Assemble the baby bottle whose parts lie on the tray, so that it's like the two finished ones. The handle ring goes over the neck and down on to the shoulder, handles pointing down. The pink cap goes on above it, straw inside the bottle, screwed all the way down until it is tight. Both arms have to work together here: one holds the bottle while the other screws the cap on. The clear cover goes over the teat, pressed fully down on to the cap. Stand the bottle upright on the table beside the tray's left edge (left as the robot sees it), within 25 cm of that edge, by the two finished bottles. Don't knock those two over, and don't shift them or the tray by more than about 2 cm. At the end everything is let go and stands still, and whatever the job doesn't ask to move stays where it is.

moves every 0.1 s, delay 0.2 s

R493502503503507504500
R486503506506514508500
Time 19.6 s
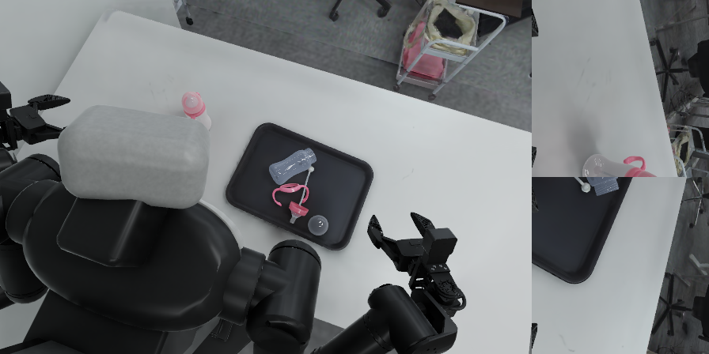C574 R581702287495560580600498507093e512681193 L373700356556557560573500432092e368683242

R477505514508519513500
R473505519509522516500e474474469
R462512524503521521500e489477473
R455519529498521527500e499493492
R455515536493512523500
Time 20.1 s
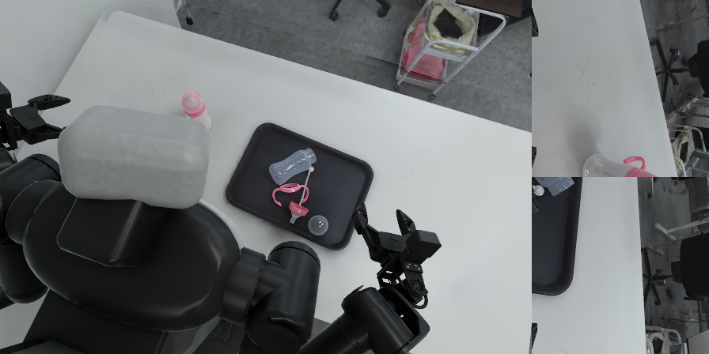C574 R572705294511552585594523474093e503682194 L373700356556557560573500432092e368683242

R462513536489505519500
R479499534493501510500e540530548
R493496524495500505500
R492506515489499506500
R488508518487498507500e564483491
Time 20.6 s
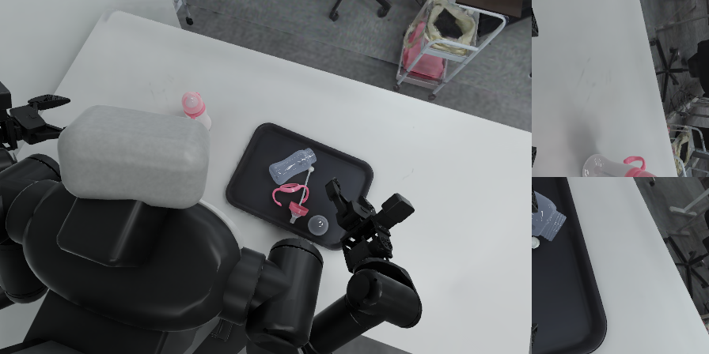C574 R556711307505566575581542458093e517687205 L373700356556557560573500432092e368683242

R480513526476498510500e602463495
R469524527465497512500e621450524
R464526528459499512500e614447561
R468523526457501510500e586454590
R474516524462505508500e560456592
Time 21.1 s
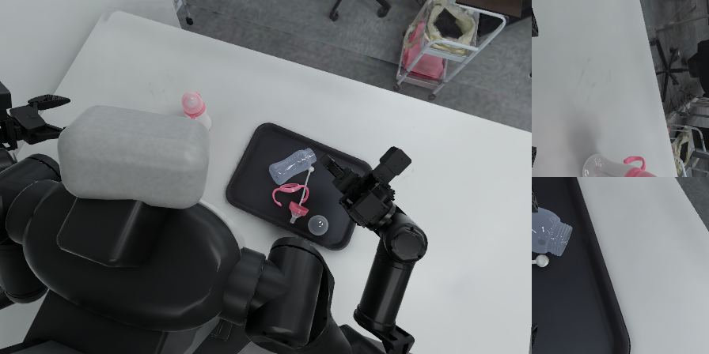C574 R547715321492589545573536442093e551676215 L373700356556557560573500432092e368683242

R480509525465509507500e546449590
R484505524468512506500e532447584
R487503524469515505500e519449582
R492501522475514504500e508459568
R495499520481512503500e501469553
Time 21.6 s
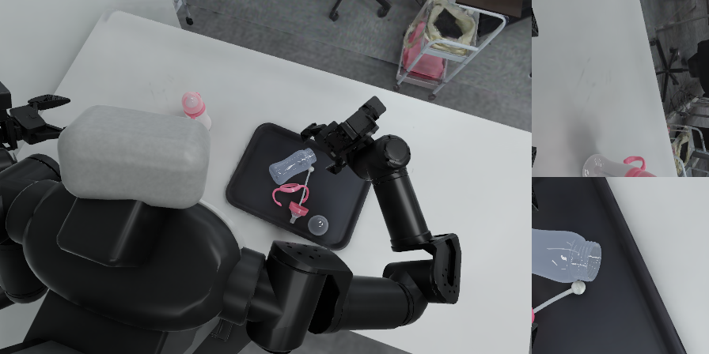C574 R534720331479598500561513422093e572659248 L373700356556557560573500432092e368683242

R500498512491506500500
R501500503
R501500500
hold
hold
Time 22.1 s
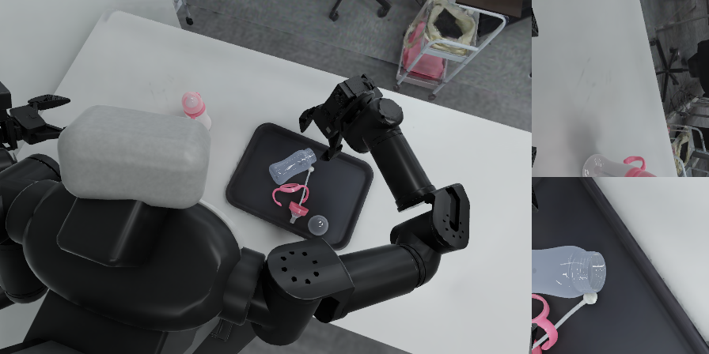C574 R533720336476596486552500415093e573650263 L373700356556557560573500432092e368683242

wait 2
R498509498
R497518496
R494533492
R492543490500501500500
R490542489
R491536491
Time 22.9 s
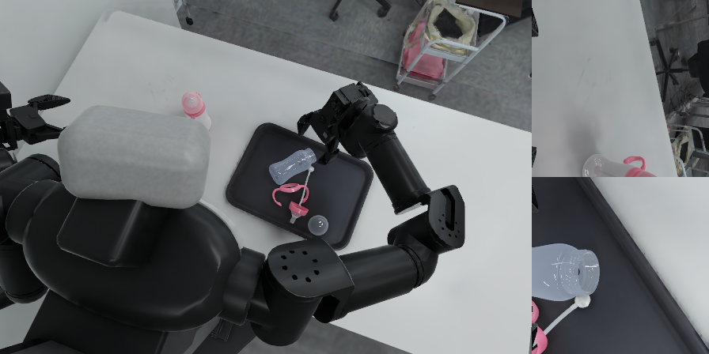C574 R531730334476596487551501414093e572652263 L373700356556557560573500432092e368683242

R493526495
R495520495
R498510497
R499504498
hold
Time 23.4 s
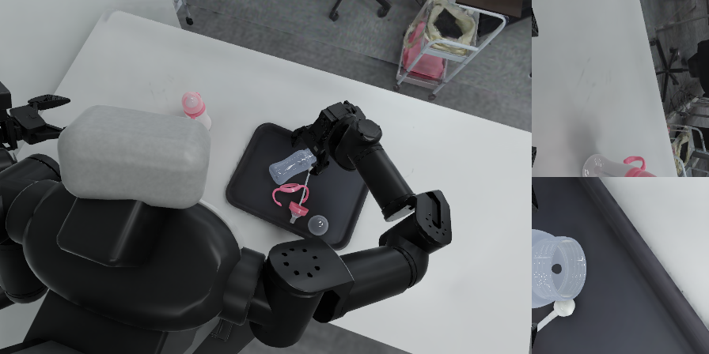C574 R528742331476596486551500414093e570657262 L373700356556557560573500432092e368683242

hold
R500501500500500500460
R500500500500500500460
R500500500500500500460
R500500500500500500460
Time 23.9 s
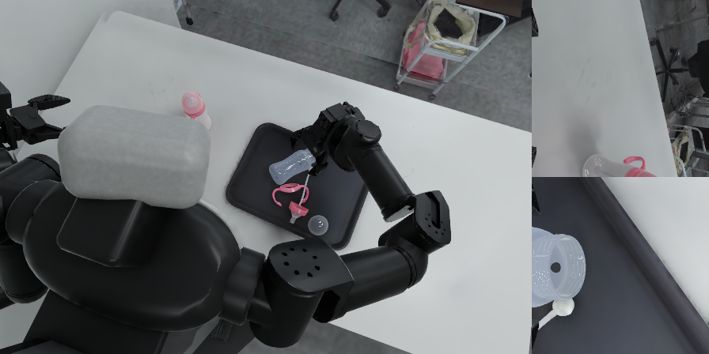C574 R528742331476596486551500414070e570657262 L373700356556557560573500432092e368683242

R500500500500500500460
R500500500500500500460
R500488500500500500460
R500475500
R500458503506496501490
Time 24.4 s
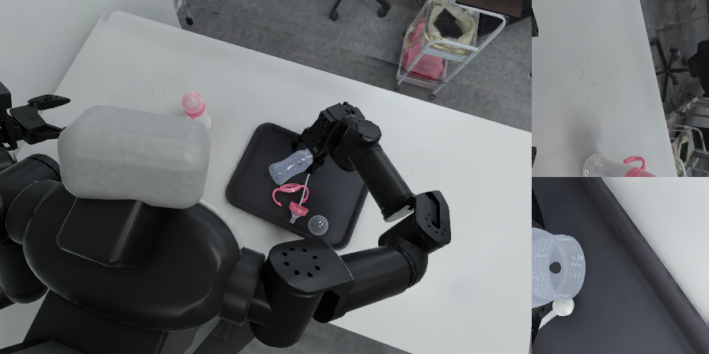C574 R527741331476596485551500414064e571656261 L373700356556557560573500432092e368683242

R499448504511493503490
R490449504522485506490
R481453505531479507490
R473470501533477505490
R467483501534476503490
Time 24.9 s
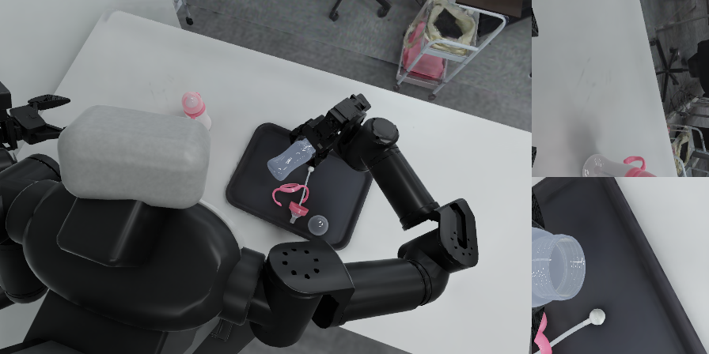C574 R523719333469595508566528430064e577648252 L373700356556557560573500432092e368683242

R461495498533475501490
R460500498533476500490
R460505497532475499490
R463507497531475498490e496510482
R467507496531475498490e495512483
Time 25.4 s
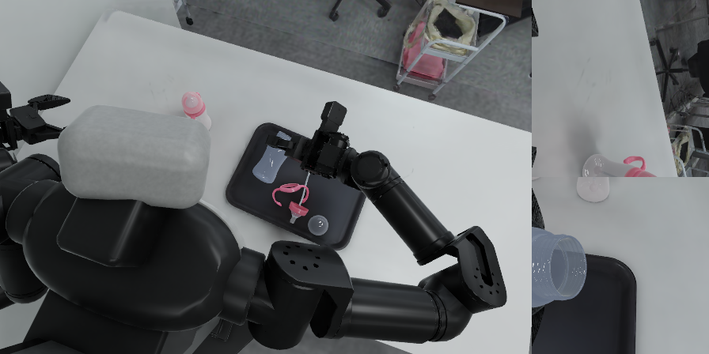C574 R504715335454575547583555494064e580644238 L373700356556557560573500432092e368683242

R470505497532475498490
R478503496531475497490
R483503494530476496490
R491502496531477496490
R494502496530478497490
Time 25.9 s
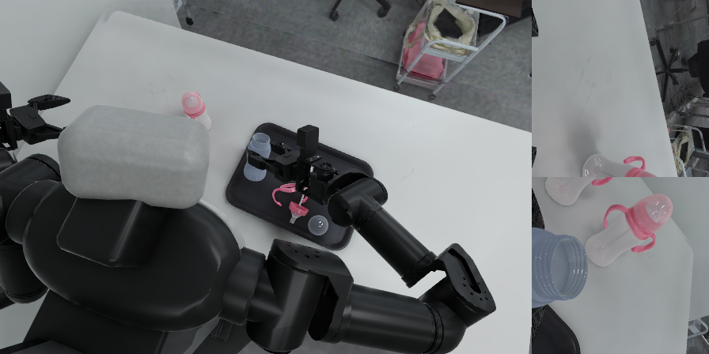C574 R491715335432545558573533560064e578649232 L373700356556557560573500432092e368683242

R500505497524484497490
R501506499518489498490
R502511500509494499490e489520500
R502517501503498500490e490517499
R502516502
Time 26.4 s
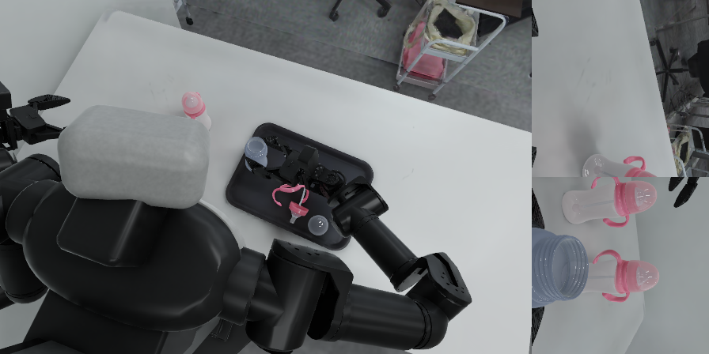C574 R489716334418526551553502585064e574657232 L373700356556557560573500432092e368683242

R501515501
R500509500
R500505500
R501505499
R501505499
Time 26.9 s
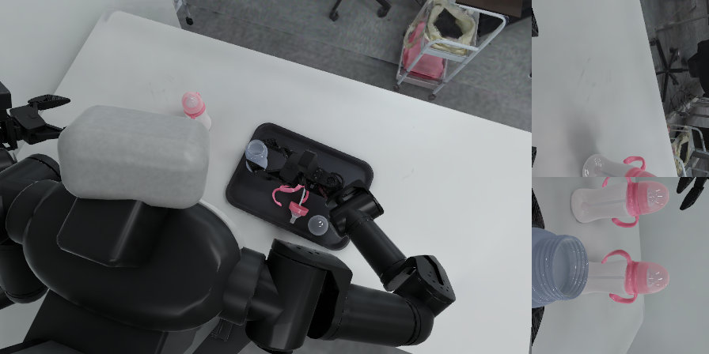C574 R489720335418524551553501585064e571662232 L373700356556557560573500432092e369682240

R502505499
R502504498
R501504498
R501504499
R501504499
R501504499
R501504499
R501504499
R501504499
R501504499 L511503493500498496495
R501504499 L522505487501495492495
R501504499 L536512473500493488500
R501504499 L543516462498492486500e491435426
R501504499 L543526447492493487500
R501504499 L544530442490495488500
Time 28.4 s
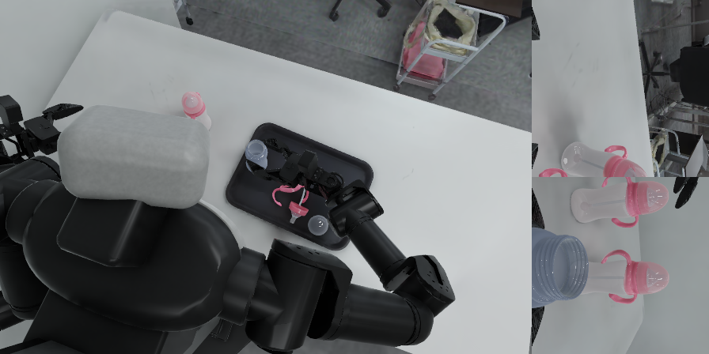C574 R489720335418524551553501585064e571663232 L386702350558546568579490440087e374674228

R501504499 L547528444490496488500e491429465
R501504499 L548528444489496489500e494441477
R501504499 L551527447489497489500
R501504499 L553525450490497489500
R501504499 L556523458492498490500e502484495
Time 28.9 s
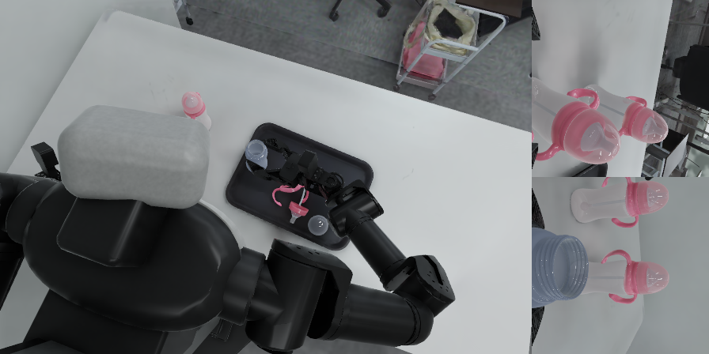C574 R489720335418524551553501585064e571663232 L408715324561545566580467449087e370644208

R501504499 L561522462492500491500e499495499
R501504499 L567518473495504493500
R501504499 L570515485499506494500
R501504499 L571510502505510497500e490544520
R501504499 L571507511510513500500e484554531
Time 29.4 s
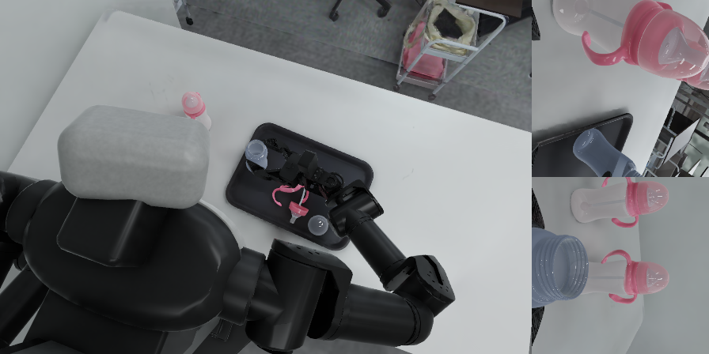C574 R489720335418524551553501585064e571663232 L438725310567543561574454451087e371645209

R501504499 L571503520517518503500
R501504499 L569503525521521505500
R501504499 L562502529524521507500e490561561
R501504499 L556502527525521507500e490553567
R501504499 L540502517520517506500
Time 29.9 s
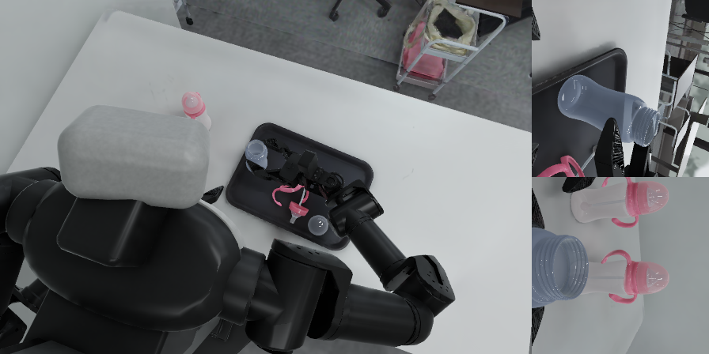C574 R489720335418524551553501585064e571663232 L471729320580533550558478421087e369669225

R501504499 L527502511514511504500
R501504499 L513502504507506502500
R501504499 L505501501502502501500e496504510
R501504499 Le496500505
R501504499
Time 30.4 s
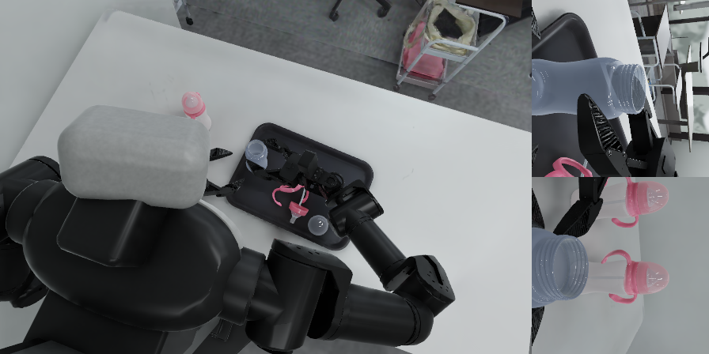C574 R489720335418524551553501585064e571663232 L482730326586529542544500410087e367682242

R501504499
R501504499
R501504499
R501504499
R501504499
R501504499
R501504499
R501504499
R501504499
R502504499499501499525 L510505508
R502504498499501499525 L520510515
R508500494499500499523 L529512518
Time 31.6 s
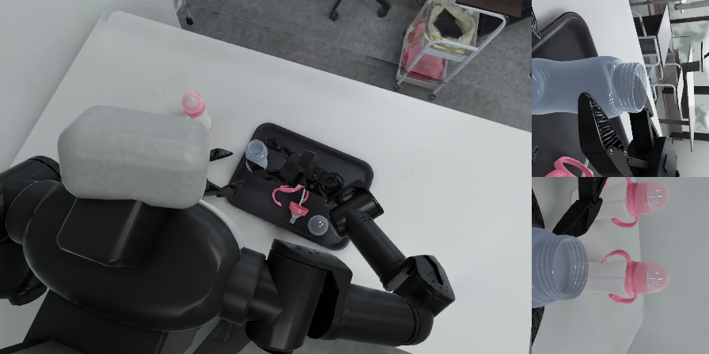C574 R489720335418525551553501585065e571662232 L484730327586529542544500410087e368684245

R512489493501500501511 L534512517e522519527
R521486489 L530509514e516516528
R525484485 L525508510
R521486488 L513506504
R514489492 L505503501
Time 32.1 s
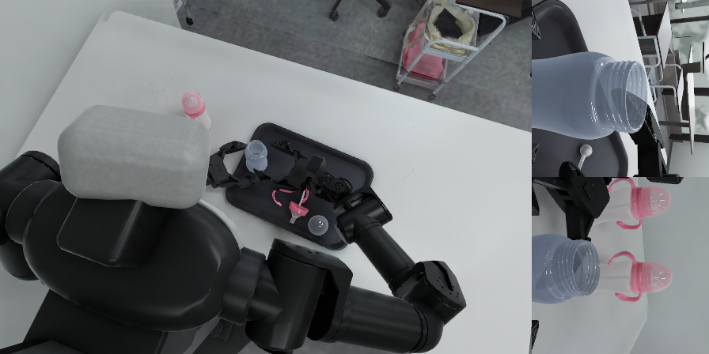C574 R497719329418526551554502584089e574657229 L497735334586529542544500410087e376691254

R505493497 Le494500509
R502495500 Le494500509
R499495502
R499495502
R499495502
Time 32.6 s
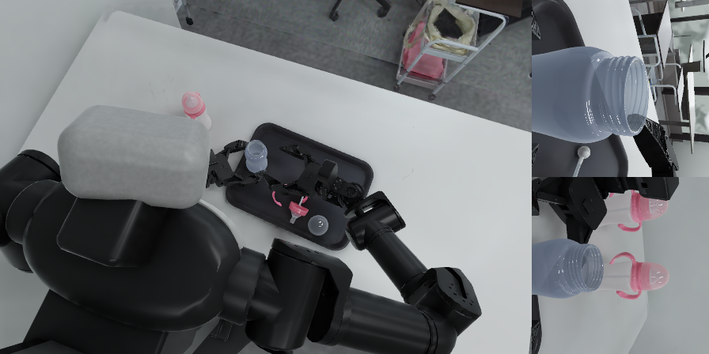C574 R501717327418526551554502584089e576652227 L499735335586529542543500410087e376692257

R500495502
R500497501
hold
hold
hold
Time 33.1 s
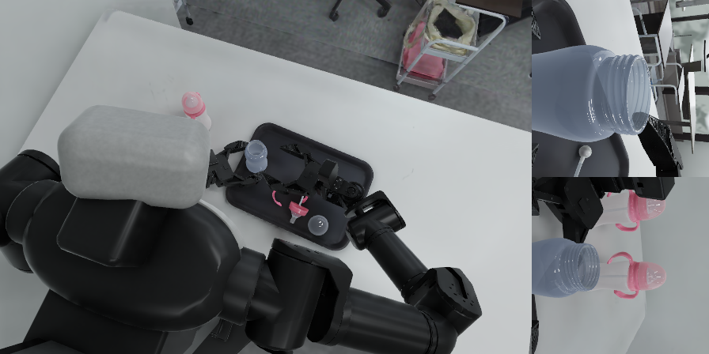C574 R501716327418526551554501584089e576651226 L498736335586529542544500410087e376692257

hold
R503504489495504494460 L501500501500500500460
R507509477491509489460 L502500501500500500460
R505509466484516483460 L501499501500500500460
R502510461478523479460 L501499500500500500460e494500509
R495498469478525480471 L501499500500500500460e493500511
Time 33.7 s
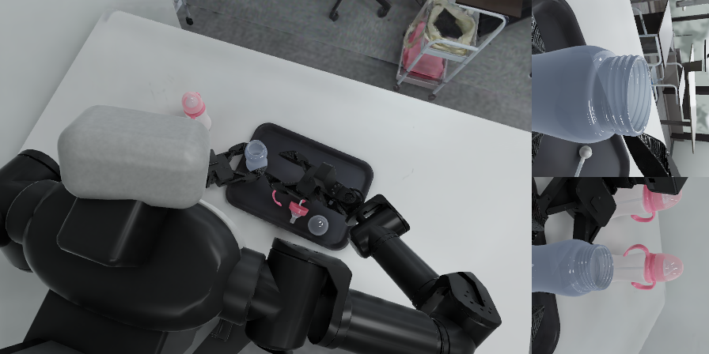C574 R505720321433545559567502574052e579643224 L499736335586529542544500410058e376692258

R491493480479527481481 L501499499500501500460
R492490486481523484492 L501499499500501500460
R493491484481520487500
R499498480480514487500
R500506473478508488500e482558538
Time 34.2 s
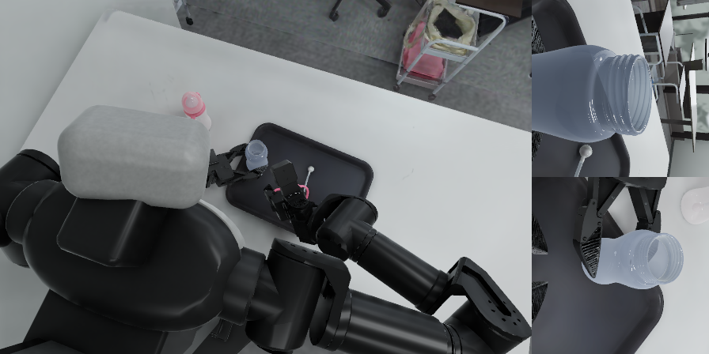C574 R507722307483584551593497536024e579639227 L499736335586530541543500410058e375692260

R499506482484503491500e485541532 Le494499508
R497504491490499494500 Le494499508
R499503496495499497500
R498501500
hold
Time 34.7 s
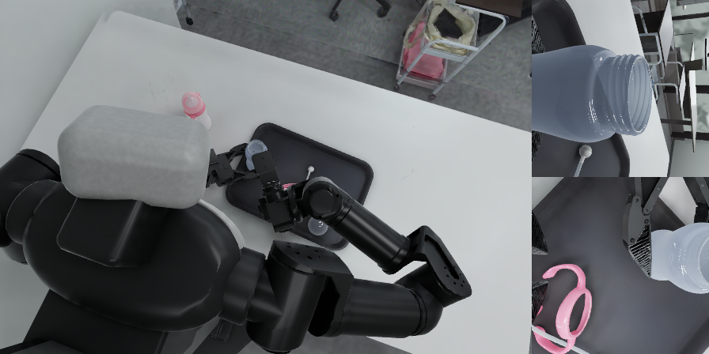C574 R507725298500596529595491531024e574657239 L499736335586529541543500410058e373692262

hold
hold
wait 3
R499512503
R498524507
R497534507
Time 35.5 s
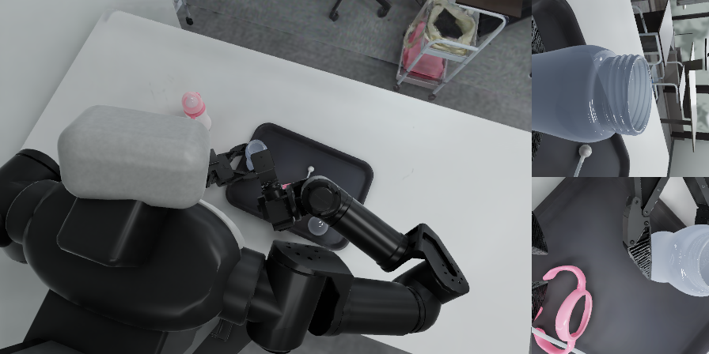C574 R507726299500596530595490531024e573659240 L499736335586529541543500410058e373692262

R498538508
R499533506
R499525504
R499513501
R500505499
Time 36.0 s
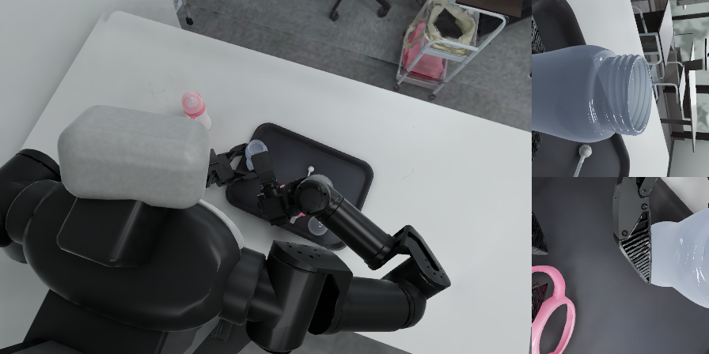C574 R506741304500596529595490531024e570665241 L499736335586529541543500410058e373692262

hold
hold
hold
R502500500500500500477
R505500501500500500477
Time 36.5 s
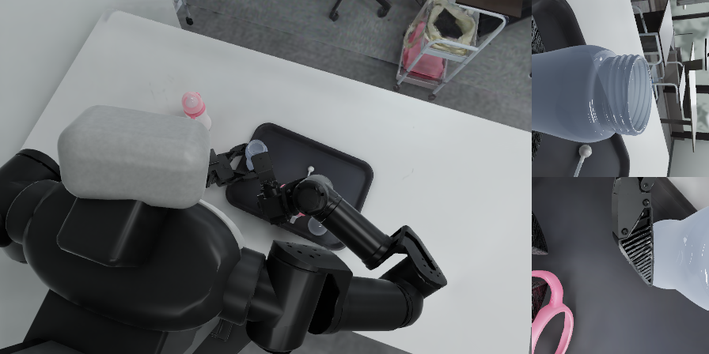C574 R506743304500596529595491531023e569666241 L499736335586529541543500410058e373692262

R505500501501500500485
R503500502501501499495
R500499500500500500495
R499500500500500500495
hold
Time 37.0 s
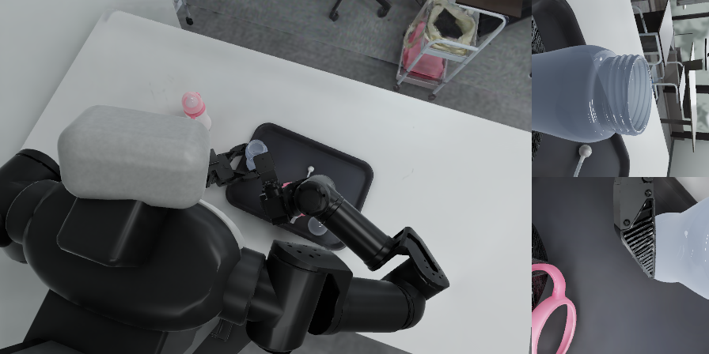C574 R507743304500596529595490531007e569665240 L499736335586529541543500410058e373692262

hold
hold
hold
R503487500
R506474501
R512458506503498503495
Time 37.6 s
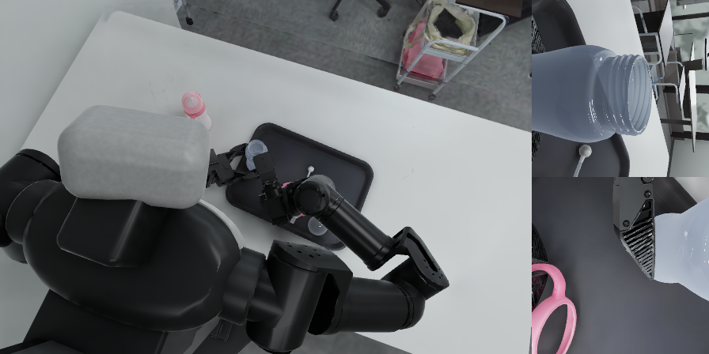C574 R507741303500596528595491531007e571662240 L499736335586529541543500410058e373692262

R514450508505497506495
R509448515511493511495
R499450521516489515495
R487449526522484516495
R474449528526481516495
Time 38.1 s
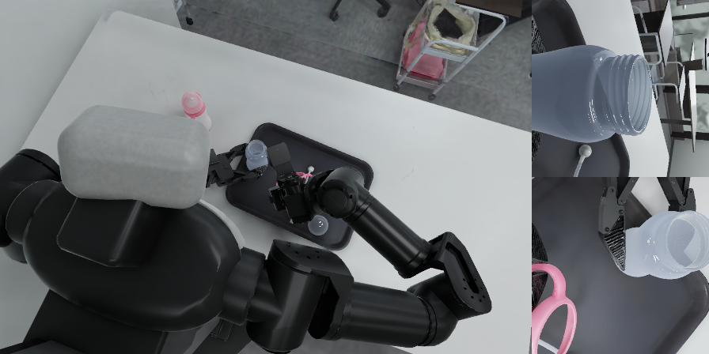C574 R509719309480590540592503540007e578645233 L499736335586529541543500410058e373692262

R461451524530480515495
R457456519530480514495
R455475511531484513495
R459488511534489512495
R471521500524495510495
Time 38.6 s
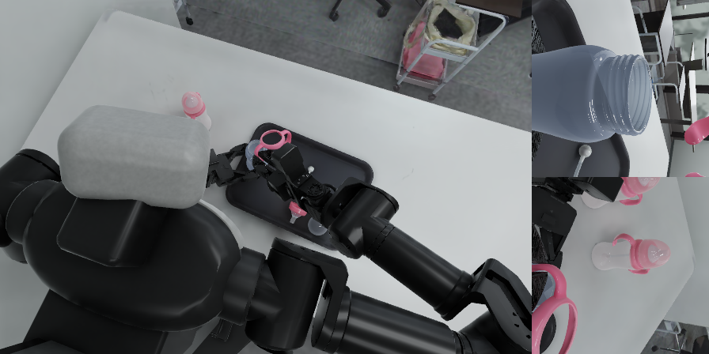C574 R490692325442546567573492568006e580629222 L499736335586529541543500410058e373692262

R487544497515501506495
R498551498505503502495e477552486
R500546498e479539488
R504534501
R502528501
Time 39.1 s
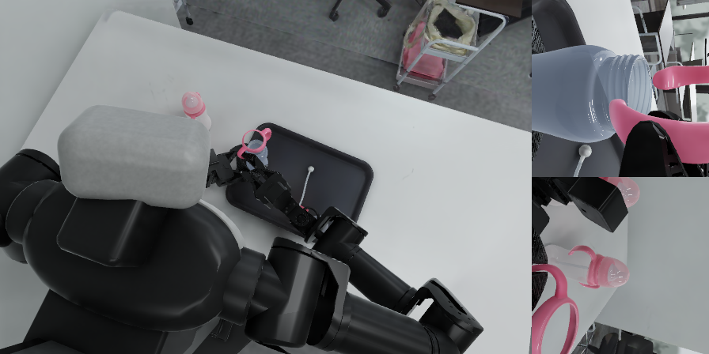C574 R482707325436521574572482567006e573653218 L499736335586529541543500410058e373692262

R500515501
R501506500
hold
hold
hold
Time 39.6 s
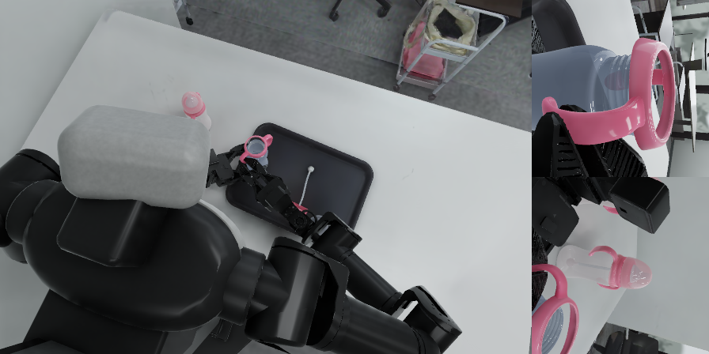C574 R482714325437521575572482567006e569659217 L499736335586529541543500410058e373692262

R501504499500499502495
R501506499500498505495
R502511500499499503495
R502513501
R500511501
R500511500
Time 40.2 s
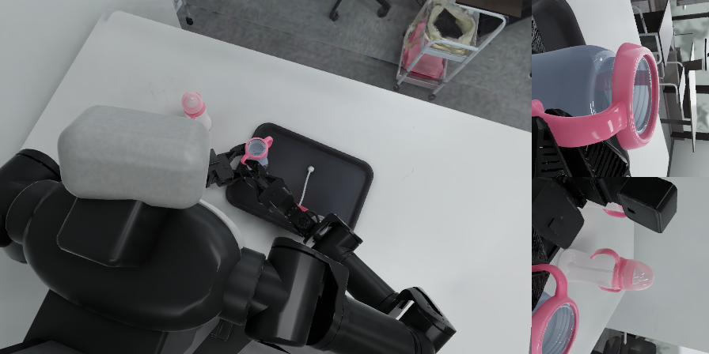C574 R483718325435519573572485568006e568662217 L499736335586529541543500410058e373692262

R500506500
R500502500
hold
hold
R500499501500500500514
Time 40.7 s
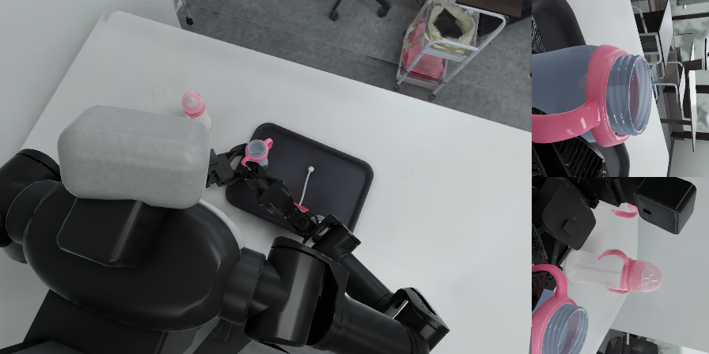C574 R483720324435520573572485568006e567663217 L499736335586529541543500410058e373692262

R500499500500500500509
R504498495500500500507
R510496491
R516493483
R519490479
R516493482
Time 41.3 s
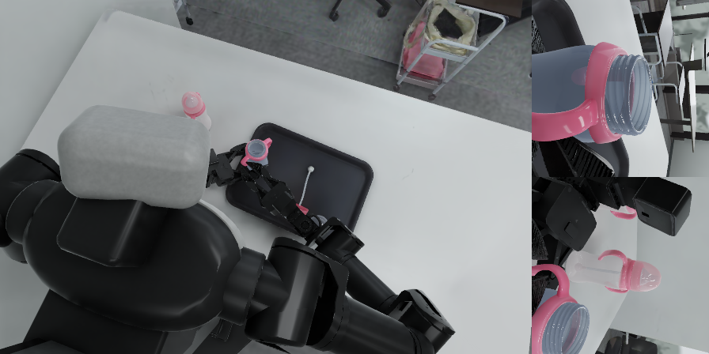C574 R486718321435519573572485568014e569659216 L499735335586529541543500410058e373692262

R510495487
R505497493
R502499498
hold
hold
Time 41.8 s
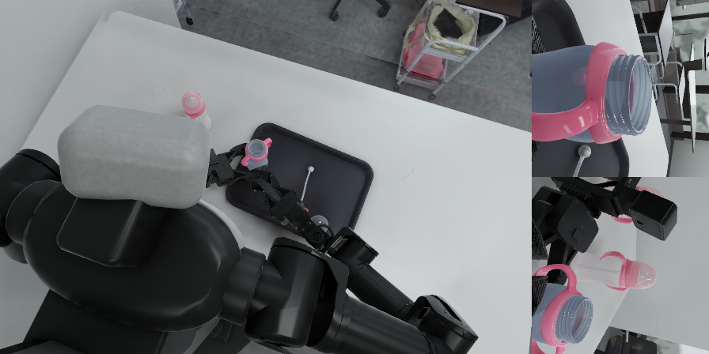C574 R491716315435520573572485568014e573651215 L499736335586529541543500410058e373692262

R507500493501495494540
R515501486502491488540
R526503478503484477540
R532504472504479470536
R533504475504476466524
